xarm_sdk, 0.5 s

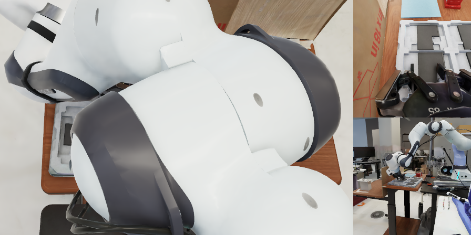R 597 96 18, -4 -67 -74, -100 7 -1, 57. Camera 148 200 851, 38 -19 -91, -9 -98 16
arm.set_servo_cartesian([596.7, 96.3, 18.2, -179.2, -42.1, -94.7])
arm.set_gripper_position(563)

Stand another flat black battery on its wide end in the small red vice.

arm.set_servo_cartesian([590.7, 101.2, 17.1, -180.2, -42.1, -95.6])
arm.set_gripper_position(561)
